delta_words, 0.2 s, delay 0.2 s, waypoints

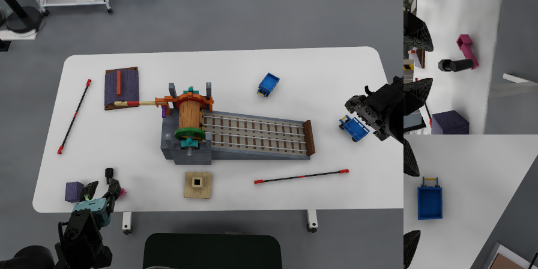R 454 768 354, 28 94 20, 58 0 -82, 79. L -317 801 192, -12 65 75, -99 1 -16, 43. Camera 860, -3 92 39, 100 4 0

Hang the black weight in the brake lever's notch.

R right 0 ccw 1 open 1 L left 4 down 27 away 21 tipaway 0 open 1
